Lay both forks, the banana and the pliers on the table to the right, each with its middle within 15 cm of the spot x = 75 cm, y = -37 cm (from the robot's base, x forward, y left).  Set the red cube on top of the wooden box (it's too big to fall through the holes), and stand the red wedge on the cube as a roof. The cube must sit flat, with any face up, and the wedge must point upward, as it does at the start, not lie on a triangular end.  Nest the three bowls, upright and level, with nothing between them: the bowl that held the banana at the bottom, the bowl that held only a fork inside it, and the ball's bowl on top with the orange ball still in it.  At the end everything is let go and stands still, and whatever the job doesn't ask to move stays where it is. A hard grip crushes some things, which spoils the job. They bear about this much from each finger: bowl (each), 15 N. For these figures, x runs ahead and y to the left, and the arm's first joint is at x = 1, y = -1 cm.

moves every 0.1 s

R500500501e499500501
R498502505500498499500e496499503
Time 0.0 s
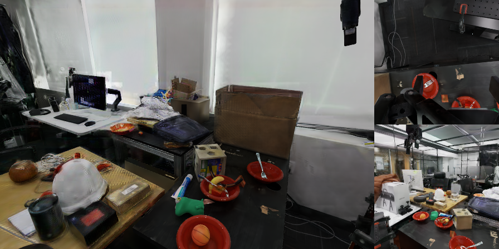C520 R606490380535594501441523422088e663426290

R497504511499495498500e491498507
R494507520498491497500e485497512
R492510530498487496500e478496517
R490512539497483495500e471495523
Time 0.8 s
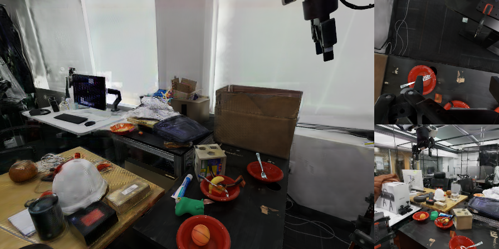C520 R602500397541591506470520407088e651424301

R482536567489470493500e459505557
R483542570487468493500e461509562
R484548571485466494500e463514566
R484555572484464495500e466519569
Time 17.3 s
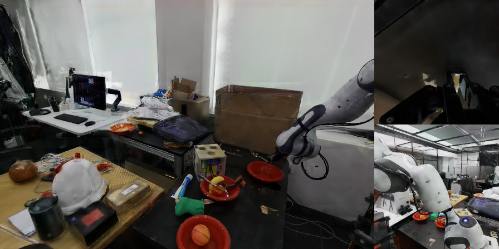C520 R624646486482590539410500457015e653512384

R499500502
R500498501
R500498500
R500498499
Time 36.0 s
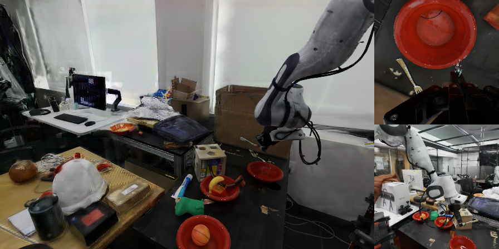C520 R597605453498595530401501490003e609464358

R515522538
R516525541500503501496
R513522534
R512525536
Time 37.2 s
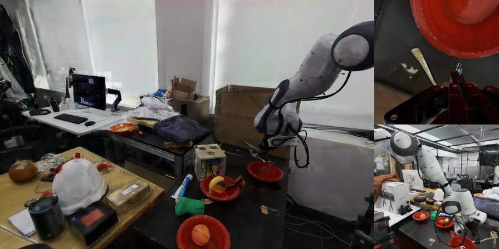C520 R610625477500595530400501496003e614489373

R506537533501504501496
R505537534501504501496
R505533530501503500496
R503532524
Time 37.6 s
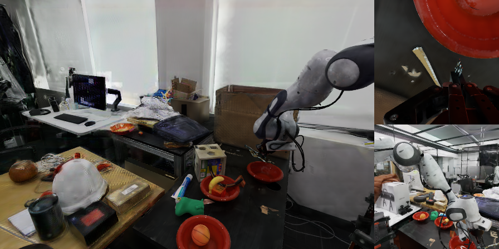C520 R612634483500595530400501499003e616500376

R500529518
R498526514
R497522511
R498517510
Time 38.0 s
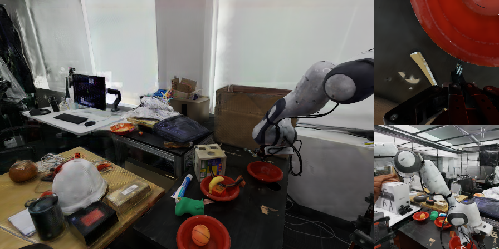C520 R612640485501595530400501499003e617507376

R499515509
R500513509
R500513508
R500514508
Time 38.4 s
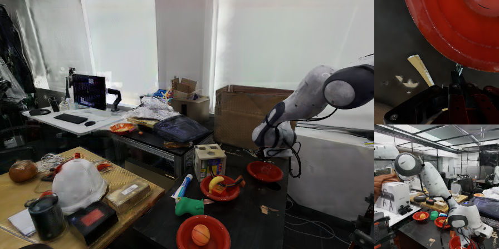C520 R612643485500595531400501499003e617511377

R500513507
R500510507
R500508506
R500505506
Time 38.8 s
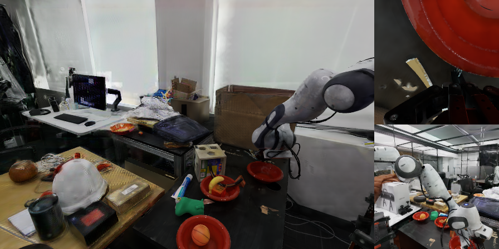C520 R612645486500595531400501499003e618513377

R500504506
R501504506
R501504505
R501504505
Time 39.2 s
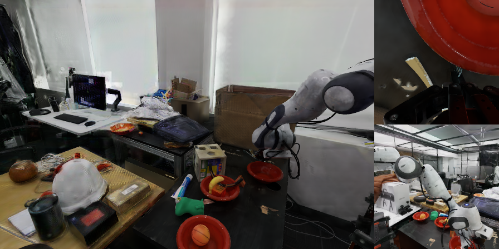C520 R612645486500595531400501499003e618514377

R500504503
R500502502
hold
hold
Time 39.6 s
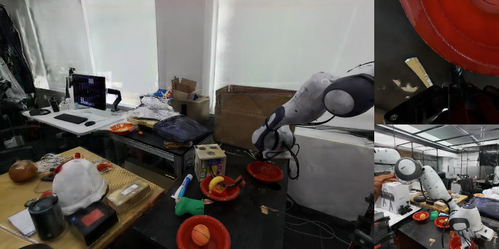C520 R612646487500595531400500500003e618516377

hold
hold
hold
hold
R500499499499500500515
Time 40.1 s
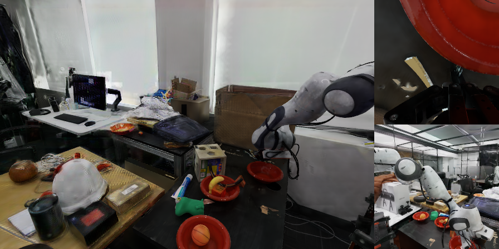C520 R612646487500595531400500500004e618516377

R500499499499500500515
R500499499500500500514
R500499499500500500506
hold
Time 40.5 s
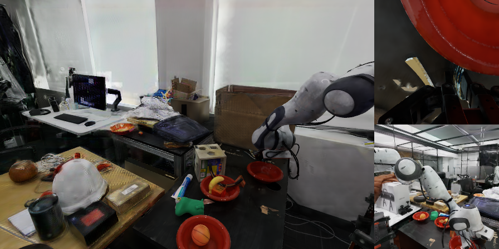C520 R612646487500595531400500500018e618515377

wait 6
R499485497
R498471494
R493457487500495499500
R487449479500489498500
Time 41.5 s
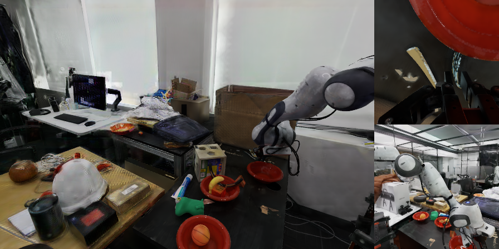C520 R612641488500595531400500500018e618512377

R478450470500482497509
R473455463500477496509
R470464458500477496507
R470471456501478495500
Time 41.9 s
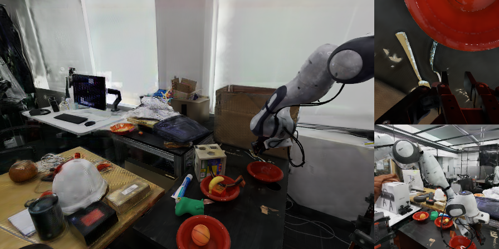C520 R602627482496595531402503479027e616494375

R472476457501480495500
R472479458501478495500
R472481459502476495500
R474483463502474495500
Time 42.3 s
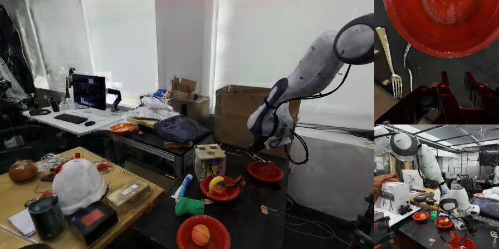C520 R591622471493595531409506458027e614485372

R476485465502473494500
R476487467502473494508
R476488468503473495508
R474488467503473495506
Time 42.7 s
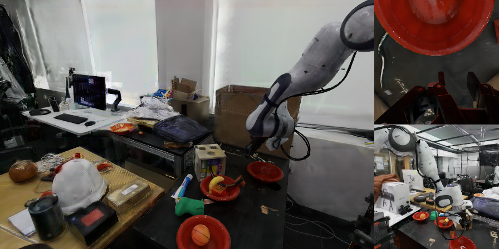C520 R582620462489595529424511436035e613479370

R472489466503472495500
R471489466503473495500
R470489466503473495500
R480491475503480496500
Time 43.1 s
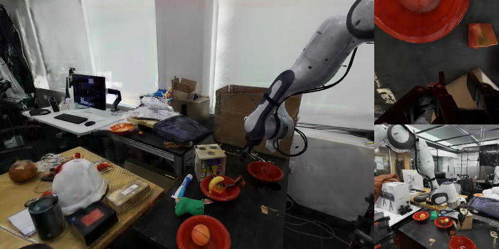C520 R571618452485595527444515418035e613475368

R479491475503480496500
R477491473503479496500
R482492479503483497500
R478492476503482497507
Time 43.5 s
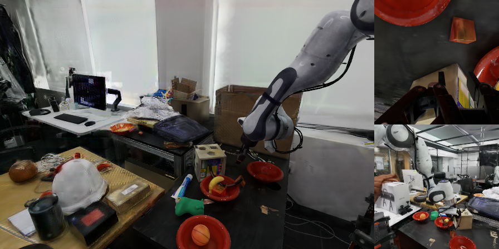C520 R564617446484595525459516410035e612473366

R475492474503479496507
R481493479503483497505
R478492476503481497500
R477492476503480497500
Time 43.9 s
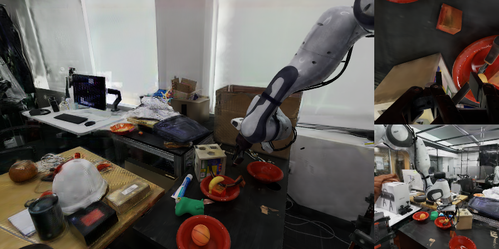C520 R556615438482596523479519404041e610471363

R481493479502483497500
R482493480502484497500
R485494482502486497500
R487494483501487497500
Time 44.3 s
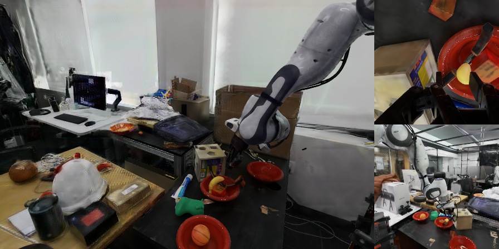C520 R549614433480595522494521402041e608470362

R489495485501488497500
R492495488501490497500
R494496490500492498500
R495496491500493498500
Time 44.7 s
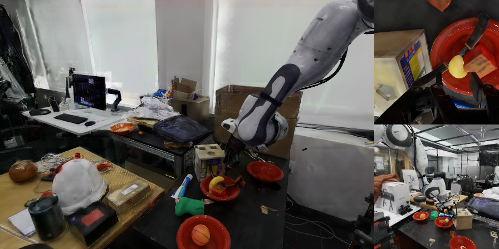C520 R545614430479596521502522402041e607469360

R496496491500493498500
R496496491500493498500
R495496491500493498500
R497496493500495498500
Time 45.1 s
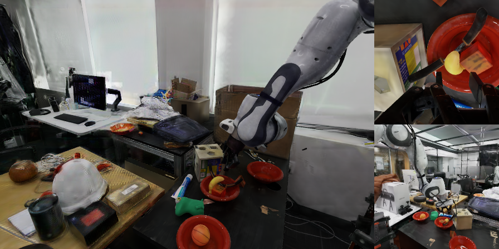C520 R543613428479596520508522403041e607469360

R499496495500496498500
R501497496500497498500
R502497498
R503497498
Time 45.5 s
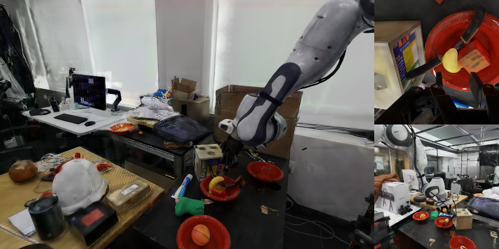C520 R543613427479596519510522403041e606469360

R503497499
R503497499
R502498499
R502499499
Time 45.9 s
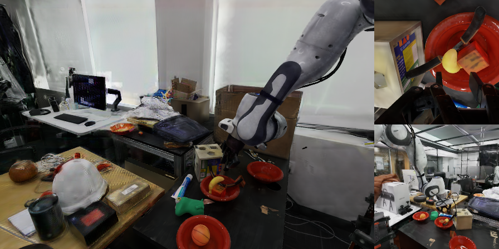C520 R543613427480596519511522403041e606468359

hold
hold
hold
hold
hold
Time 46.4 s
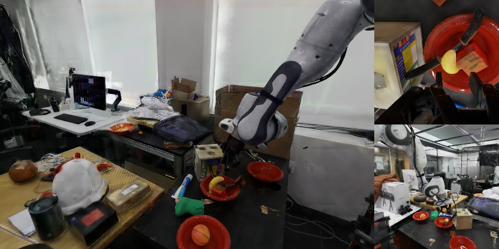C520 R544613427481596519512522403041e606468359

hold
R495513504
R491526508500499501500
R489536510500498501500
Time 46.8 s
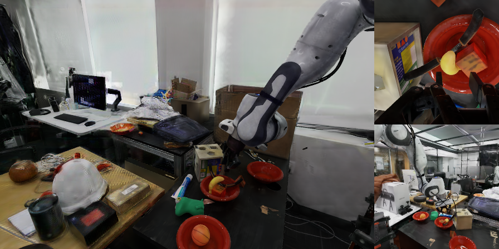C520 R544614426481596519512521403041e606469359

R486543513
R485542514501498502500
R485537514
R485531514
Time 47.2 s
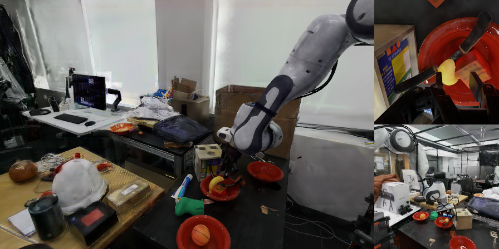C520 R543623427482597518514520403041e604476362

R486526513502500503500
R486522512502500503500
R487518511502500503500
R488517510502500503500
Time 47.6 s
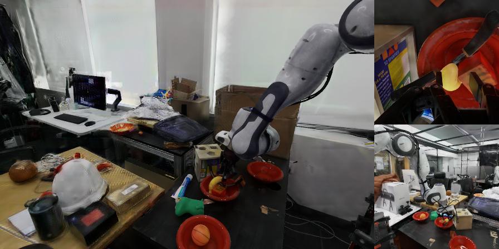C520 R542627428482597518514520403041e603481363

R488517509502500503500
R489518509502500503500
R489518508502500502500
R490516508502500502500
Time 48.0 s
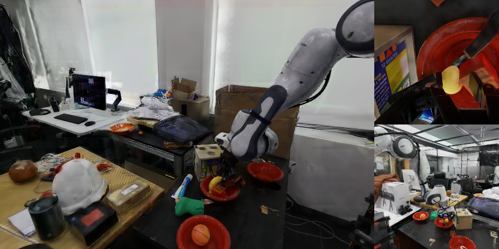C520 R541630429482597517514520403041e602483363

R490513508502500503500
R491510508502500503500
R492509508502500503500
R492508508502500503500
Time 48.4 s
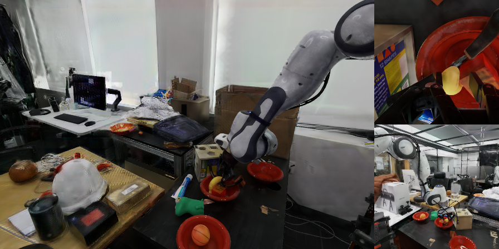C520 R541631429481597518514520403041e602484364

R492508508502500502500
R493508506
R495507505
R497504503
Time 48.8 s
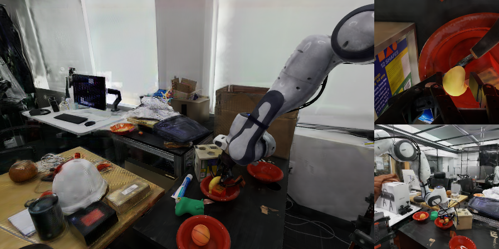C520 R539633430480596519514522403041e601487364

R498501502
hold
R500497500
R501498499
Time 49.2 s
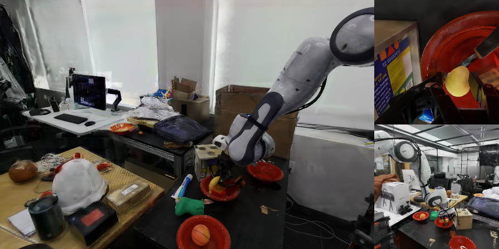C520 R539633431479596520514523404041e601488365

R502498498
R502499497
R502499497
R502499497
R502499498
R502499498
R502499498499500500460
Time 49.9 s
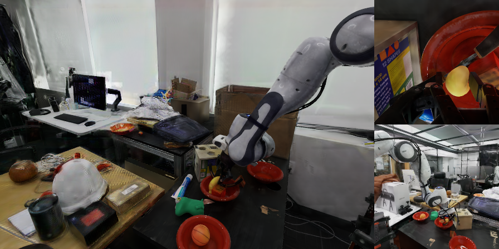C520 R538633431479596519514523404040e602488365

R502499498499500500460
R502499498499500500461
R502499498500500500470
R502499498500500500475
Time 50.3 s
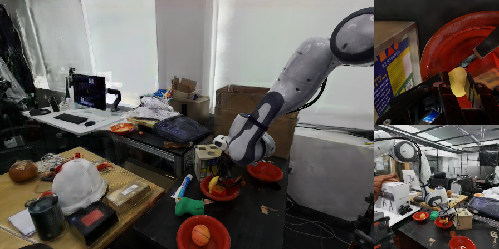C520 R539633431479596519514522403024e602488365

R501499498500500500475
R501499498500500500475
hold
hold
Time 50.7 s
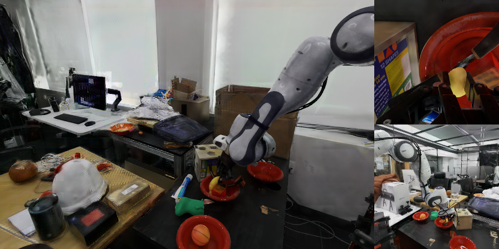C520 R539633431479596519514522403024e602488365

hold
hold
R499491501
R499483501
R499470501
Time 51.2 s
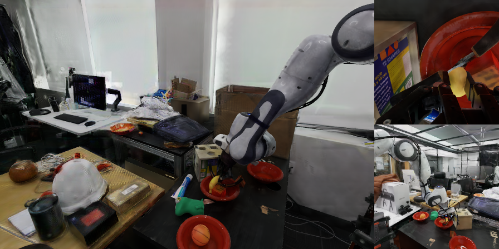C520 R539631431479596519514522403024e602485364

R500461500
R501451499
R502445497
R504450495
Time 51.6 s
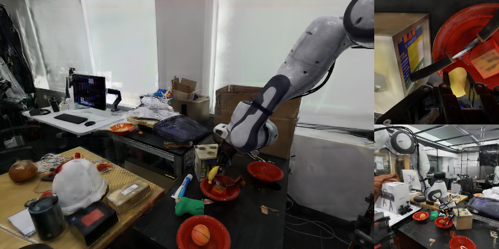C520 R538618432478595521514524404024e604476362

R504457494498500498490
R505473494498501498490
R505487495498501498490
R504497496
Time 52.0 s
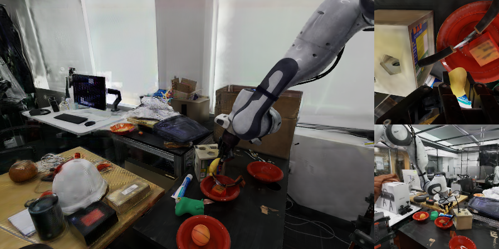C520 R538609431478595520514524404024e606468359

R503502498
R501502499
hold
hold
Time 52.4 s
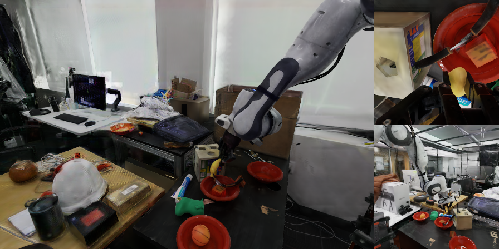C520 R539609430479596519514523404024e606468359

R499500502
R498499503
R497499503
R497499503
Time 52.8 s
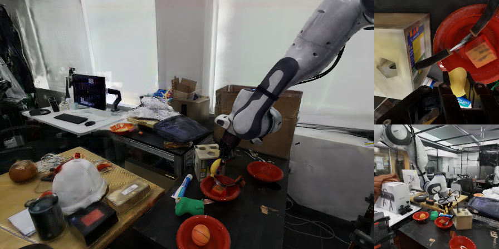C520 R539609430480596519514522403024e606468359

R498500502
hold
hold
hold
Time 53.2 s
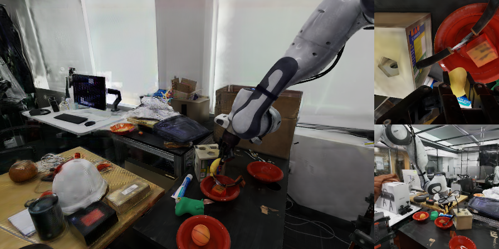C520 R539609431480596519513522403024e606468359

hold
R509504503501504502490
R518506506501508503490
R531509511503514505490
R541512513505519507490
